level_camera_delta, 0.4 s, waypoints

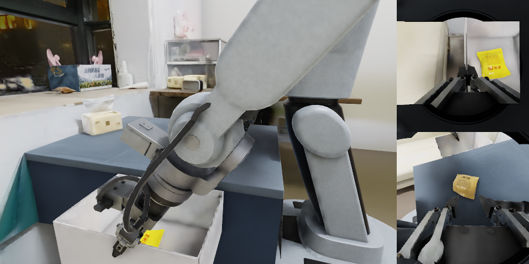R 120 219 734, -46 69 -56, -77 0 63, 50. L -145 318 323, -54 83 16, 28 0 96, 3. Camera 272, 0 28 96, 100 0 0

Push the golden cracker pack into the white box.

R510510507500500500498 L500500500500500500497
